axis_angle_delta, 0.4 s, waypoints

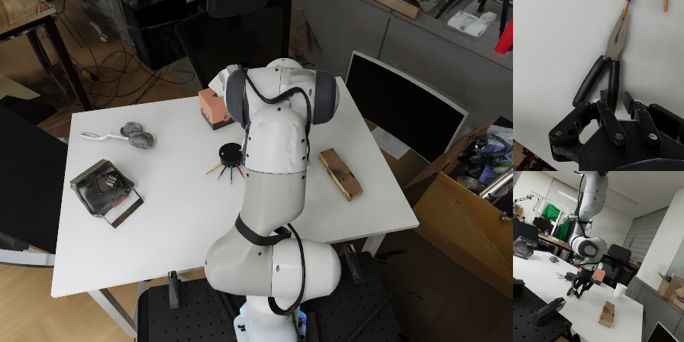R 499 -116 19, 0 0 -100, 87 -48 0, 37. Camera -303 51 1146, 61 -4 -79, -7 -100 0

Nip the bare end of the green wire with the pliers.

position: -0.3 0.1 0.0; rotation: 0.05 0.79 -0.61 0.6; gripper: 2.8
